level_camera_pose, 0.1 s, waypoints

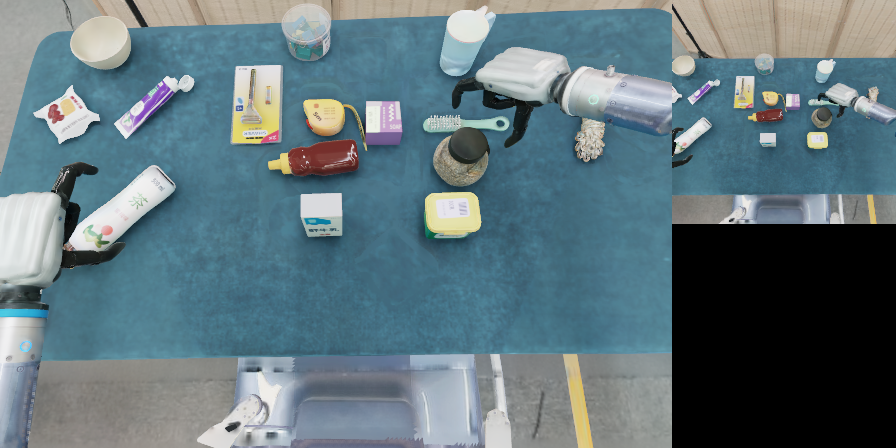R 213 577 370, -35 86 -36, -71 0 70, 92, tips -33 75 127, -43 155 129, -41 81 83, -51 85 62, -65 76 51. L -328 500 199, 36 74 57, -19 -54 82, 91, tips -17 72 137, -11 152 144, 11 77 95, 23 85 78, 40 86 69. Camera 715, -3 94 33, 100 4 0
R553644342465586464429500570092t500500500i500500500m500500500r500500500l500500500 L418625300536574557481446582091t500500500i500500500m500500500r500500500l500500500

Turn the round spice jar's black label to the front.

R553644342464586464429500570097i500499500 L412622298539573556475450583097t500501500i500499500
